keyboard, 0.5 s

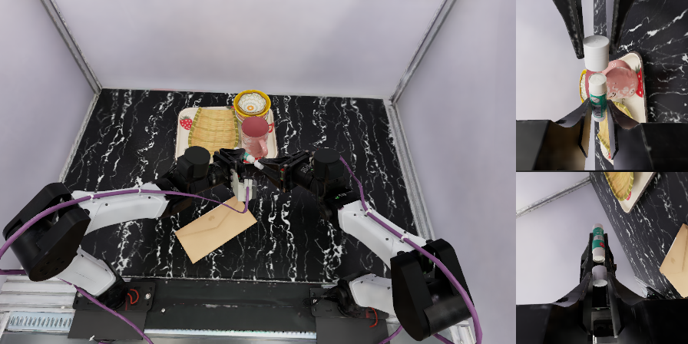R 35 681 435, -67 33 67, 5 91 -41, 18. L -27 702 476, 78 29 56, -1 89 -45, 19. Camera 870, 2 86 52, 100 -2 0

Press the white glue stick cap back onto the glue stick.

R> a1 f1 w2 x18 L> x19
